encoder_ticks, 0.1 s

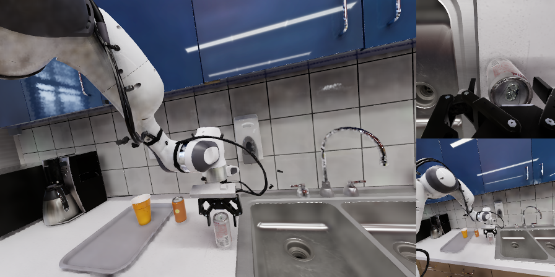R joints -11 21 -8 -122 3 141 -24, 539 -189 74, -3 -1 -100, 0 100 -1, 87. Camera 44 -309 431, 97 24 -9, 23 -96 -15
1920,2282,1958,664,2086,3650,1780,87

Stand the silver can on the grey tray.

1917,2278,1964,650,2099,3675,1771,87
